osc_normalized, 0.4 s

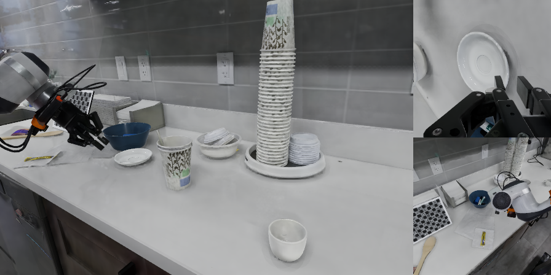R 568 191 67, 41 -52 -75, -41 62 -67, 23. Camera 138 -575 349, 74 59 -33, 60 -79 -5

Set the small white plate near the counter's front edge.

[0.001, -0.004, -0.001, -0.007, -0.005, 0.003, 0.48]
